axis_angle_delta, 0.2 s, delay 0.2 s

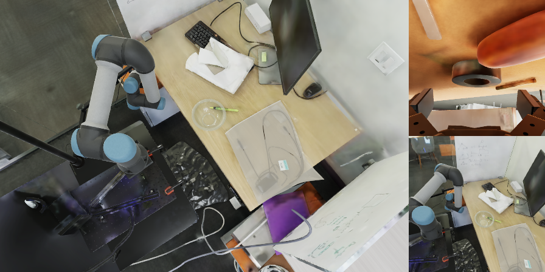R 362 532 -104, 55 61 -56, -74 67 -1, 85. Camera 104 -432 1309, 19 24 -95, 79 -61 0

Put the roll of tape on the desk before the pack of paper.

position: 2.2 2.6 -2.5; rotation: -0.10 0.97 -0.21 0.1
